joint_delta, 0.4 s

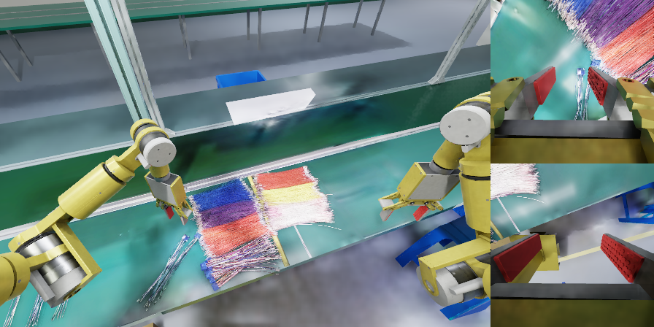R joints -57 84 -108 115 24 -143 -147, 413 -429 191, -1 0 -100, -1 -100 1, 83. L joints -128 -93 138 -85 -28 112 -30, 481 226 95, -1 0 -100, -40 -91 0, 49. Torso joints 214. Base. Camera 59 1 764, 71 0 -71, -1 -100 -1

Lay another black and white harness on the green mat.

L519482521529522462495501 B500500499
